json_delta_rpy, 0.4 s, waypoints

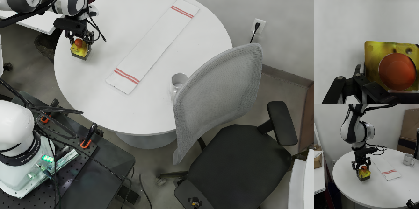R 503 202 82, -32 -4 -95, -21 98 3, 76. Camera -7 -526 1098, 38 23 -90, 51 -86 0

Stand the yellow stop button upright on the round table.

{"arm": {"position": {"x": 2.5, "y": 9.8, "z": -45.0}, "rotation": {"roll": -1.9, "pitch": 0.9, "yaw": 0.5}, "grip": 0.40}}
